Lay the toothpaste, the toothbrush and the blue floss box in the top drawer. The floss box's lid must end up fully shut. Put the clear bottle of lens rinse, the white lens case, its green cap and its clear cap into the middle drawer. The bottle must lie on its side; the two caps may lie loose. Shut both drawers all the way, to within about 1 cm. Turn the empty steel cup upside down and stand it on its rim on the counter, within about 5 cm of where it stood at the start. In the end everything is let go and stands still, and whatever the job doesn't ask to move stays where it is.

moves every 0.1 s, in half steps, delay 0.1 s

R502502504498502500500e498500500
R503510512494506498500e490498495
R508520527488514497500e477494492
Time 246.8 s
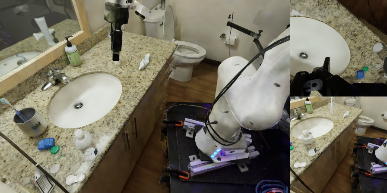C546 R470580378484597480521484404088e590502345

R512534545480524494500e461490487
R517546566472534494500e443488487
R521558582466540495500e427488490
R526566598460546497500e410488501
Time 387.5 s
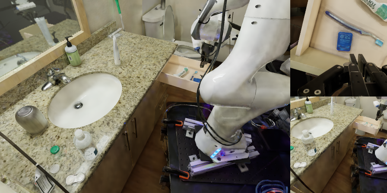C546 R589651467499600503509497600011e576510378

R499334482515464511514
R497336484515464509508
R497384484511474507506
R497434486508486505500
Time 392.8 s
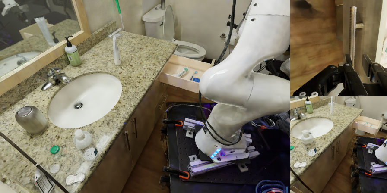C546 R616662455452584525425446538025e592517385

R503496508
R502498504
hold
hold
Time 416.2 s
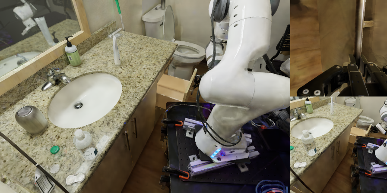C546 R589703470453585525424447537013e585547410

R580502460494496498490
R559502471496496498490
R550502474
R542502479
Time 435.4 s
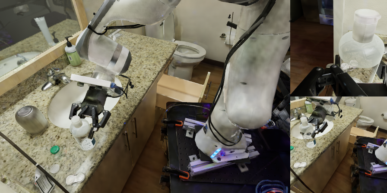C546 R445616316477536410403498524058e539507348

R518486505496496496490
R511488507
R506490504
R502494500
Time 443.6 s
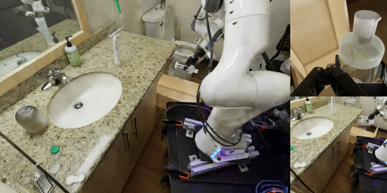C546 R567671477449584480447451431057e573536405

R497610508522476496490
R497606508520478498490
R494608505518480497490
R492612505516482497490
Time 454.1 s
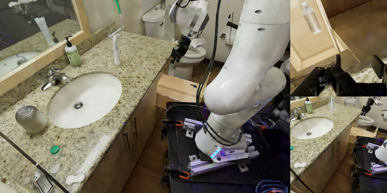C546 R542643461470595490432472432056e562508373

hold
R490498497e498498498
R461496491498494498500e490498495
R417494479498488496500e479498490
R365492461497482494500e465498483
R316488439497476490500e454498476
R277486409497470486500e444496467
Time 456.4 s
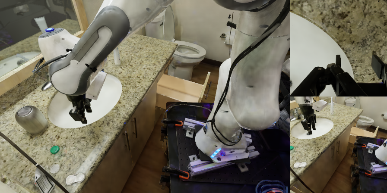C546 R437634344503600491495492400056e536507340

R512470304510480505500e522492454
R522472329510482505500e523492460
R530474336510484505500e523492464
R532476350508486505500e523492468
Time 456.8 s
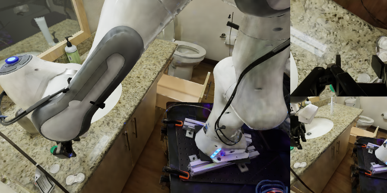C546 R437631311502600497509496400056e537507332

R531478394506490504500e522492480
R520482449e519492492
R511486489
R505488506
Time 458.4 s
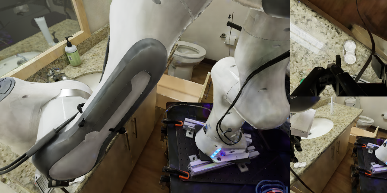C546 R441628295500600500515500401056e540506328

R496500500
R496500498
R496500498
R496500498
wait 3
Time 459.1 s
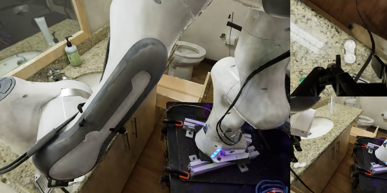C546 R441628295500600500515500401056e540506328

hold
R500518502500496500500
R500536502500490500500
R498560504500486500500
R496576504500482498500
R494568503498484498500
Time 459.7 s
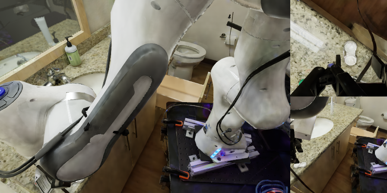C546 R442630295499600500516500401056e540506328

R492564501498486498500
R490556501498488498500
R492546499498490498500
R492542499500492498500
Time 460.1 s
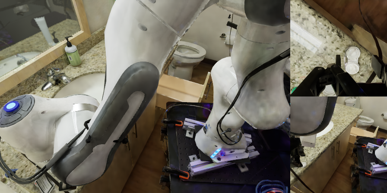C546 R442639295499600500521500402056e535508327

R492538499500492498500
R492536499500494500500
R492534499498494500500
R492532499
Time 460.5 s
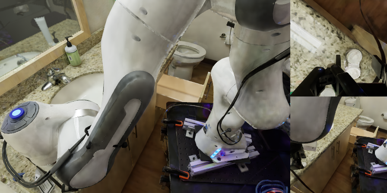C546 R442644295499600500522500402056e533510326

R494528501
R494526501
R494526501
R494522501
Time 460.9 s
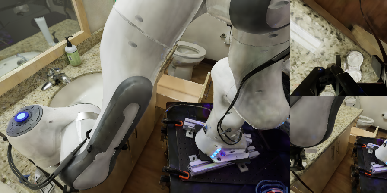C546 R442647295499600499522500402056e531511326

R494518501
R492514501
R492512501
R492510501
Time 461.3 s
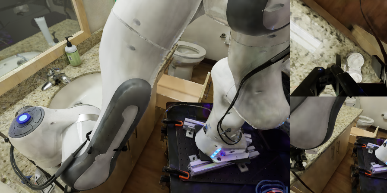C546 R442648295499600499523500403056e530511326

R492508499
R492504499
R492500497
R494498498
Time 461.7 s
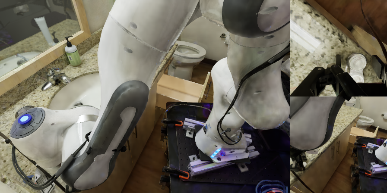C546 R441649296499600499525500403056e529512326

R498498498
hold
hold
hold
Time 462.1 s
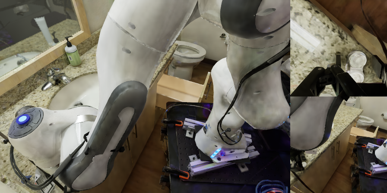C546 R440649295499600499525499403056e529512326

hold
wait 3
R502500500500500498460
R502500500502500498460
R502500500502500498460
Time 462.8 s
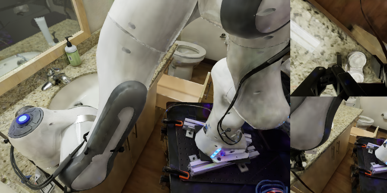C546 R441649295499600499524499403048e529512326

R502502500502500498460
R504504500502500500466
R504504500502500500466
R504504500502500500466
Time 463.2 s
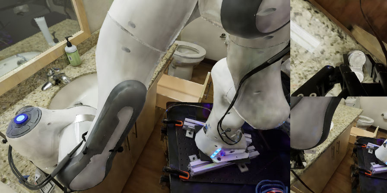C546 R440649295500600499524499403033e529512326

R504504500
R504504500
R504504500
R504504500
R504504500
R504504500
R504504500
R504504500
R504504500
R504504500
R504504500
R504504500
R504496500
R504488500
R504474500
R502462502
R502428502
R498396502
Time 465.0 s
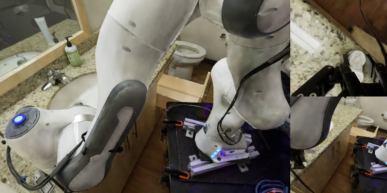C546 R441648295501600500524499403033e530511326

R498406502
R500428500
R504458500
R504478500
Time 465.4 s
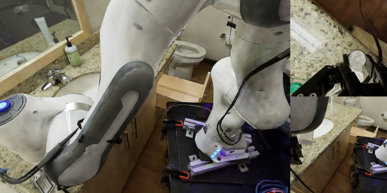C546 R440638295501600500524500403033e534509327

R504486500
R504488500
R504488500
R506490500
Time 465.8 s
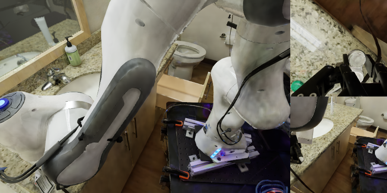C546 R440636295500600500525500403033e535508327

R506494500
R506498500
hold
hold
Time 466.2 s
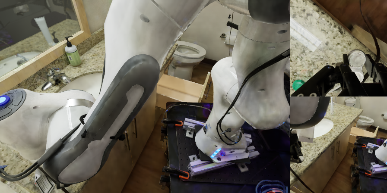C546 R441635295500600500524500403033e537508327

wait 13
R493502509498502500490e496502504
R484504545498512500490e493502511
R472506600500526500490e490502523
R462508667500542500490e489502541
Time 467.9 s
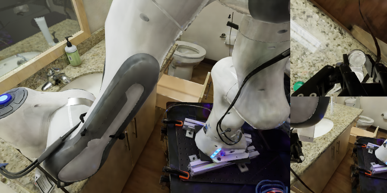C546 R441635297500600499522499402033e537507328

R463512732500558500490e487502557
R474516787500572500490e488502571
R490516716500554500490e492502553
R510518738500562500490e497502558
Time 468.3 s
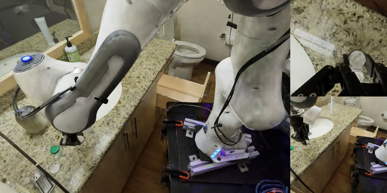C546 R435636331500600500495500400033e536507336

R539520762498574500490e503502566
R536516702500558500490e502502550
R567518752500570500490e509502565
R607520784500582500490e518502574
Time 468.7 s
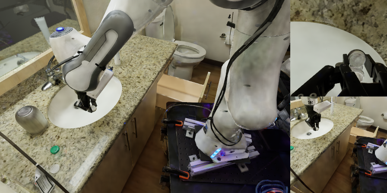C546 R440637368500600499463499407033e536508345

R591518716500566500490e515502557
R634520746500574500490e525502566
R676520753500584500490e534502569
R639518686500566500490e528502552
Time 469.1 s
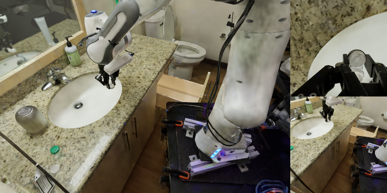C546 R456639407500600499432499427033e540508355

R682518702500574500490e537502557
R717518694500582502490e547502558
R667516640502564500490e537502543
R703516641502568500490e545502544
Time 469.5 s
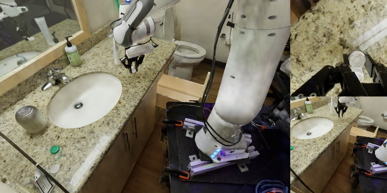C546 R485640439499600499409499458033e546508363

R722516625502572500490e549502542
R749516617500578500490e555502541
R688514580500558500490e542502530
R676514561500552500490e540502525
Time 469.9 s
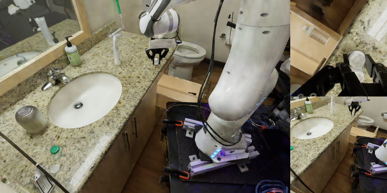C546 R514641457499600500401499488033e552508369

R649514542500546500490e534502521
R634514531500542498490e531502519
R606512523500534498490e523502514
R563510513502522498490e513502509
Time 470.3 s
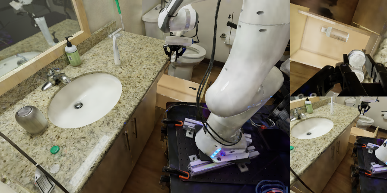C546 R543642466499600500401499515033e559508372

R526508506502512498490
R504508500
R498508498
R498508498
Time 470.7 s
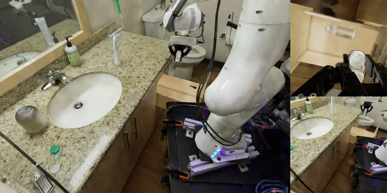C546 R548642467499600500402499521033e561508373

R498508498
R500508500
R500506500
R502504500
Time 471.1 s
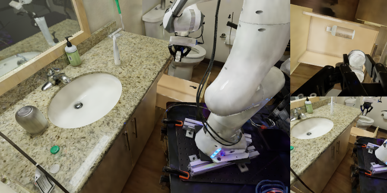C546 R548643467499600500403499523033e561508373

hold
hold
hold
hold
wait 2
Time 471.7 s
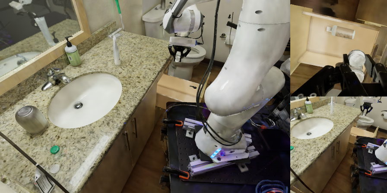C546 R548644467500600501403499523033e560508373

R520498502500504500490
R538500503500508500490
R568506508500516500490
R590510509500522500490
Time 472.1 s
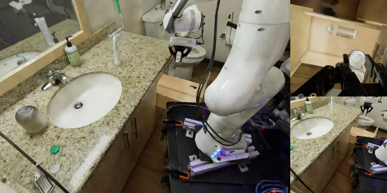C546 R550644467500600501403500525033e561508373

R578510508500518502490
R575524512500518502490
R571538516500518502490
R569546518500518504490
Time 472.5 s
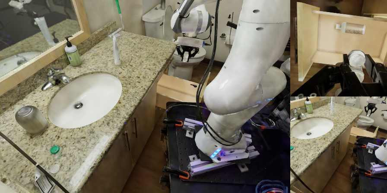C546 R561645468501600501405501532033e563508374

R562564525500516504490
R553576535500514504490
R543578540500510504490
R530586547
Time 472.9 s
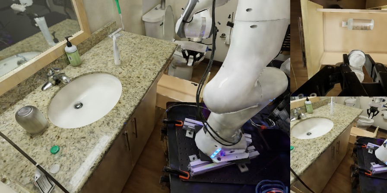C546 R571654470501600501409501542033e563512381

R518592550
R510592551
R506596551
R504600550
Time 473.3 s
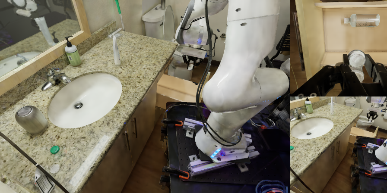C546 R574666474502600500411502545033e562520391

R504596548500496506490
R504598547500496506490
R504600545501498506490
R505598543501498506490
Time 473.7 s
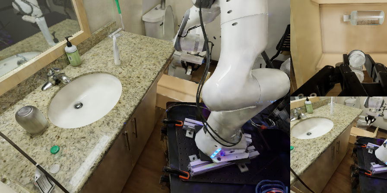C546 R575679478502600500411502545033e561530400

R503602538501498506490
R503604534501496506490
R503600532501496506490
R504602528501496506490
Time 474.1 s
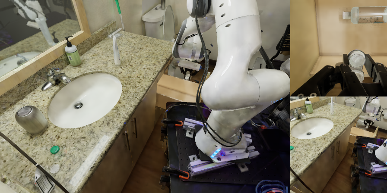C546 R575693481502600500411502545033e561540407

R502604526501498506490
R502600524501498506490
R502604522501498506490
R502606522501498506490
